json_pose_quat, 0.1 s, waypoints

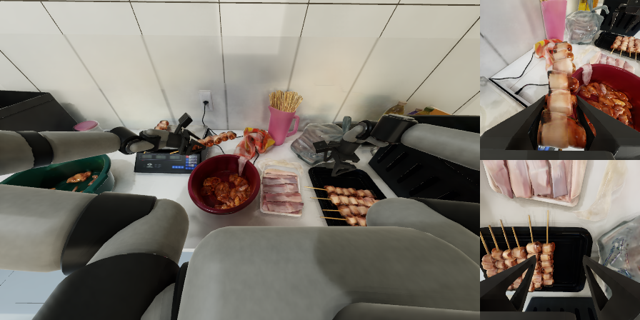R 431 -312 131, -2 8 -100, 100 -8 -3, 79. L 515 224 178, 41 -76 -50, -88 -48 1, 48. Base. Camera 64 62 539, 70 -1 -71, 0 -100 1
{"right": {"position": [0.431, -0.312, 0.131], "rotation": [0.039, -0.733, -0.679, -0.020], "gripper": 0.079}, "left": {"position": [0.515, 0.224, 0.178], "rotation": [0.256, 0.746, -0.440, 0.428], "gripper": 0.048}, "base": [0.000, 0.000, 0.000]}

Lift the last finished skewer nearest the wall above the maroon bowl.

{"right": {"position": [0.418, -0.350, 0.140], "rotation": [0.035, -0.708, -0.704, -0.033], "gripper": 0.066}, "left": {"position": [0.536, 0.267, 0.180], "rotation": [0.212, 0.781, -0.374, 0.454], "gripper": 0.042}}
